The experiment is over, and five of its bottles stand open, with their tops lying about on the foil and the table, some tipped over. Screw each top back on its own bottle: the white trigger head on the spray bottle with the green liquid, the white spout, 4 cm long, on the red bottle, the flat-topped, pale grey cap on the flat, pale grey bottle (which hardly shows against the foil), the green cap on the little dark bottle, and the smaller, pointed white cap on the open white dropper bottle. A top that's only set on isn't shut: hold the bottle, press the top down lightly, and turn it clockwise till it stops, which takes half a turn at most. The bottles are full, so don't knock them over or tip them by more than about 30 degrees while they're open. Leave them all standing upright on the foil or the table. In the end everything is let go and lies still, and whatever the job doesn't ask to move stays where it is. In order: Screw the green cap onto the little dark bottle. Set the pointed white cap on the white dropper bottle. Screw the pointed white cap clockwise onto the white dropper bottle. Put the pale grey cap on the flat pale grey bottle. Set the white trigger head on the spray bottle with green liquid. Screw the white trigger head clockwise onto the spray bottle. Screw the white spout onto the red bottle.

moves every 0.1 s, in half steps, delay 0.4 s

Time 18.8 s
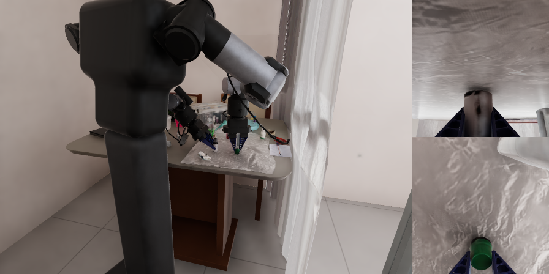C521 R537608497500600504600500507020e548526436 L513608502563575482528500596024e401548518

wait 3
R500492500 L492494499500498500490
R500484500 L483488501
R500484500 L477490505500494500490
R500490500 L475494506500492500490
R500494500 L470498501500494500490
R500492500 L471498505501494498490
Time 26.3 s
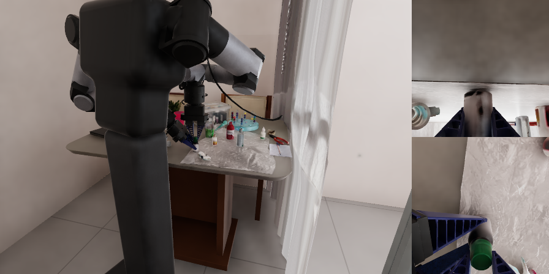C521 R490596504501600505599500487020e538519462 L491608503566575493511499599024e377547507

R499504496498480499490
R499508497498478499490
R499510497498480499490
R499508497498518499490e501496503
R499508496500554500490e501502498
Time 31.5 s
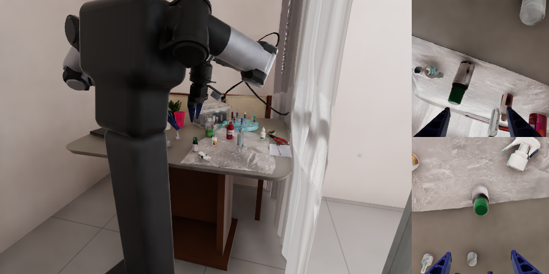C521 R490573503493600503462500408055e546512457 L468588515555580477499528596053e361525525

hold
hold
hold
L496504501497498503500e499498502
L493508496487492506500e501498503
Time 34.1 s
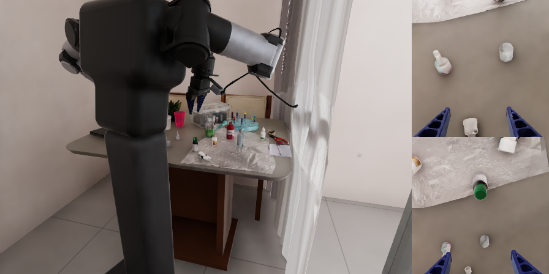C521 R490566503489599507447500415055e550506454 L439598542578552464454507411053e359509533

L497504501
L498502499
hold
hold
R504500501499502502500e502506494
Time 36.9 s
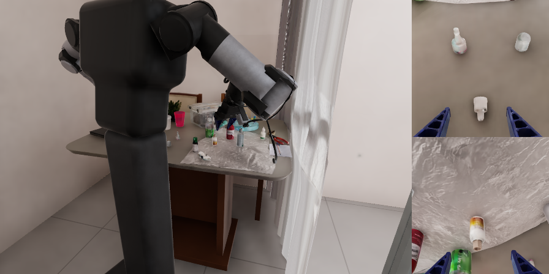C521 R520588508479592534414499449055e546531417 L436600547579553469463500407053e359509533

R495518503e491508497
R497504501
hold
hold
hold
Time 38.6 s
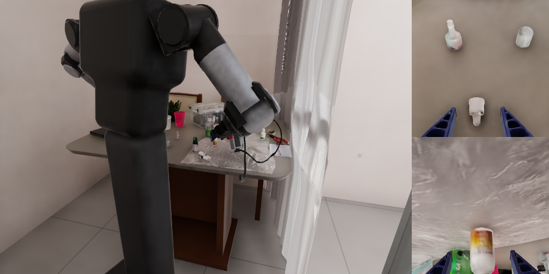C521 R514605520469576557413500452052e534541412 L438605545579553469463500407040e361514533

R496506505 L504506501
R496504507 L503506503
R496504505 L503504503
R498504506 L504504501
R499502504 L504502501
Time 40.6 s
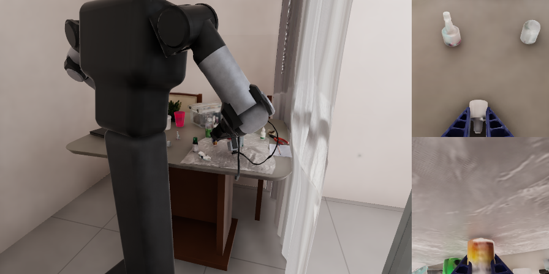C521 R512609524469576557413500451016e532543417 L441610544579553469463500407016e363518532

hold
hold
hold
hold
R493498496500494500490 L500488500
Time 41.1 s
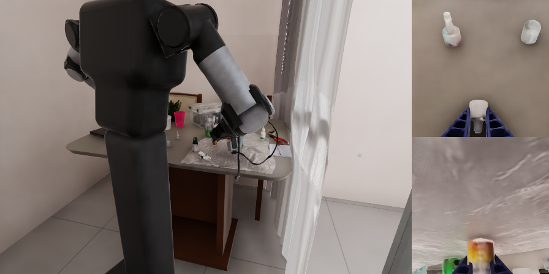C521 R512609524468576557413500451016e532543417 L441610544579553469463500407016e363518532

R482494490500488500490 L500476500
R478492489500486500490 L500472500
R480492491500486500490 L501474498
R481494494499488502490 L501476498
R483494494499490502490 L501480498
R489498494500492500490 L507486498501502498490
R495500496 L510490495503504497490
R494502498499496502490 L513490494505504497490
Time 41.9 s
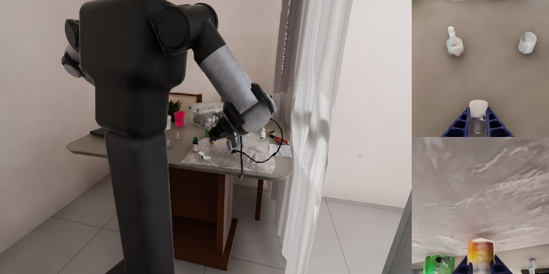C521 R508607522463576553418500442016e533543417 L441604545579553469463500407016e361513533

R494502498 L512490496505504497490
R494502498 L510492495e505490510
R494502498500498500490 L509494497503504499490e507492511
R494500500 L508496496
R494500500500496500490 L508494496503504499490
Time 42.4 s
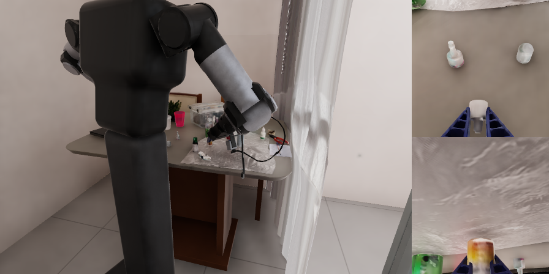C521 R506607521460576551421500438016e534542418 L443601544579553468461503408016e360511534

R496500501 L506496496
R496500501 L505496497503502499490
R494500500 L505496497
R494500500501498503490 L505496497503504499490
R494500498 L505496497
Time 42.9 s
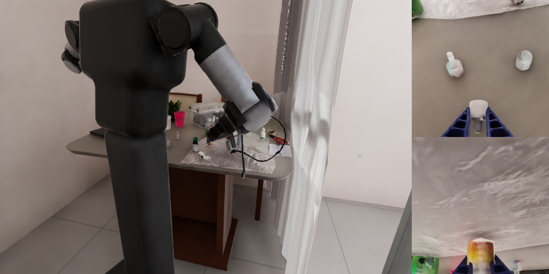C521 R505608521460577550423501437016e534542419 L445599543578553467458505409016e361509535

R496500499 L507496498
R496500501499498502490 L505496497501502498490
R496500501 L505496497
R496500501 L505496497503502499490
R494500500 L507496498
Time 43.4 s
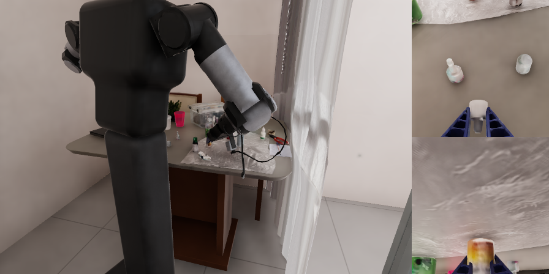C521 R504608520459576550423500436016e534542419 L446598542578553466457507410016e361509535

R494500500500498500490 L506496500503504499490
R494500498 L504496499
R496500499
hold
hold
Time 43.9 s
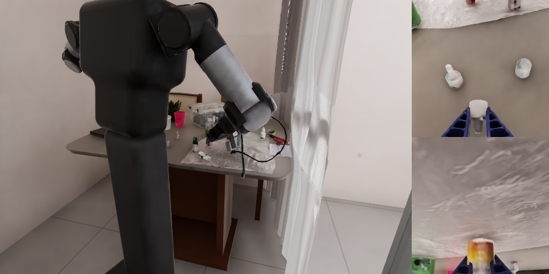C521 R504609520458576549424500435016e534542419 L448598542578552466455508411015e361509536

hold
L527480488508510496490
L556460477516520491490
L546466484539534479490
L513490492558544471490
L501500498563546470490
L503498499561546470490
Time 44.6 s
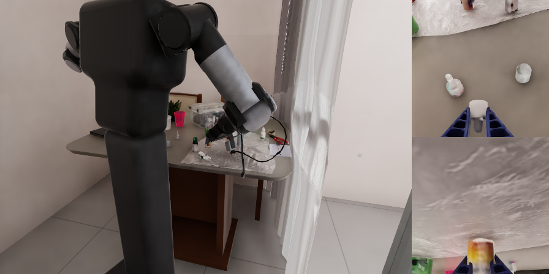C521 R504609520458576549424500435016e534542419 L451595540577553464450513414015e362508536

L504496501561546470490
L500500500561544470490
L500500500534524482490
L500500500506504496490
hold
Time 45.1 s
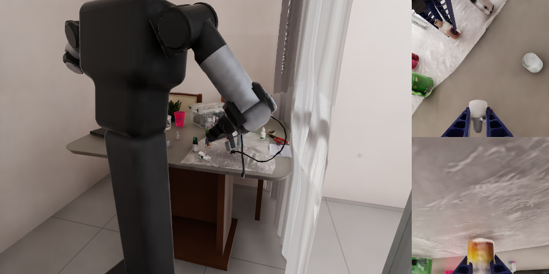C521 R504609520458576549424500435016e534542419 L455592539574554460433564462015e361510535

hold
L504500499503504499490e504502501
L517500493510514495490e511508506
L533500484521526488490e522516509
L546502475531536483490e532524513
L559504469539546479490e545528517
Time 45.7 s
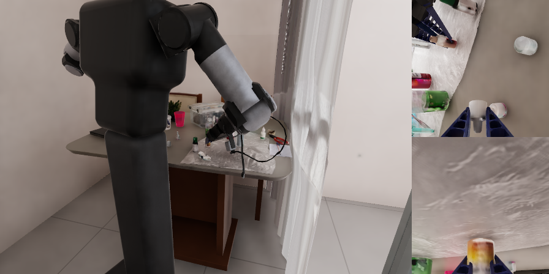C521 R504609520458576549424500435016e534542419 L455592538574554460437576486015e361512534

L569502464544556475490e558530523
L574502461550564470490e570528525
L578502461554570470490e580524527
L580502461559574469490e586520527
L581498466560576465490e591512524
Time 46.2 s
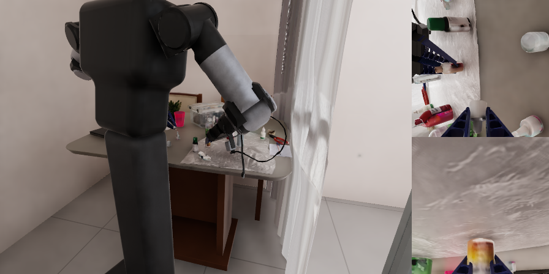C521 R504609520458576549424500435016e534542419 L465593533567556452450583527015e369517537

L576498468559576467490e594504521
L572500473558576471490e594498516
L568496478556572472490e590492513
L561494487551566475490e582488508
L552496490545558479490e572486505
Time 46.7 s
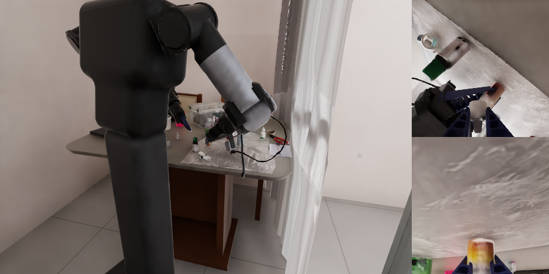C521 R504609520458576549424500435016e534542419 L485595523550567445511558581015e390522543

L544494496537548483490e558484503
L530496497527536488490e544488500
L519496500516520495490e525492500
L506500500507508498490e511496499
hold
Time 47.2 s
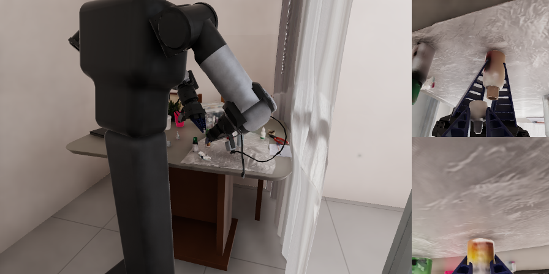C521 R504609520458576549424500435016e534542419 L501594519536582455569510572015e410520546

hold
hold
hold
L500502500
L500504500
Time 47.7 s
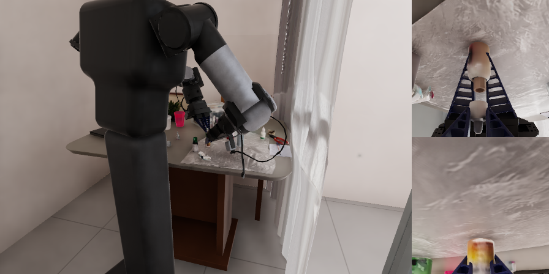C521 R504609520458576549424500435016e534542419 L504594518533585459578500563015e416519546

L499506502
L500508500
L501508498
L501508498
L501508498
L501508498
L499508497
L499508497
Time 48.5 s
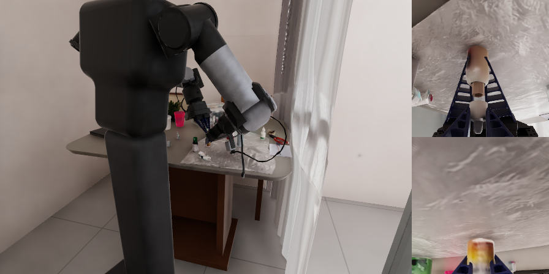C521 R504609520458576549424500435016e534542419 L504595519533585459578499563015e416519546

L499508496
L501508496
L501506498
L498508499
L498510499
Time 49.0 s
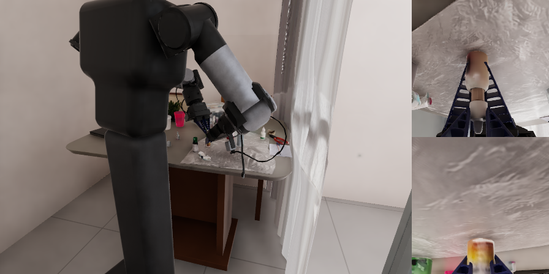C521 R504609520458576549424500435016e534542419 L504596519534585459578499563015e416520545

L498510499
L497508501
L497506501499500502516
L497506501499498502516
L500504500500498500512
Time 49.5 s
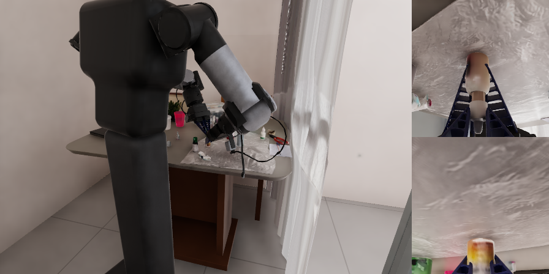C521 R503609520458576549424500435016e534542419 L504598519534585459578500563015e416520545

hold
hold
hold
hold
L498498499509496509500
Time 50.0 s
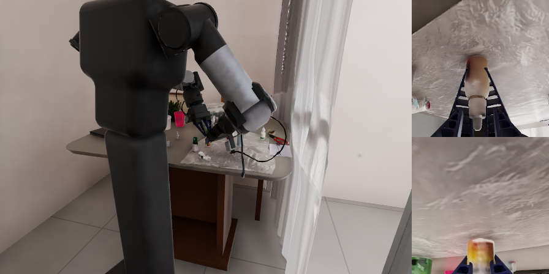C521 R503609520458576549424500435016e534542419 L504598519534585459578500563029e417521545

L499496502520492517500
L503490497516496509500
L501492496515496511500
L500494500520492517500
L506490496513496511500
L504494495513496513500
L500496500519492519500
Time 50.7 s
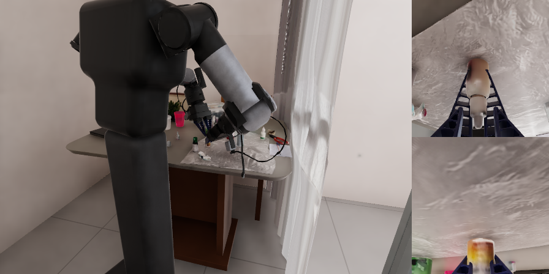C521 R503609520458576549424500435016e534542419 L503598519527591470574500568029e420517546

L505492497515496513500
L503492499513494513500
L499494502517490518500
L504494499515494513500
L504494501514494515500
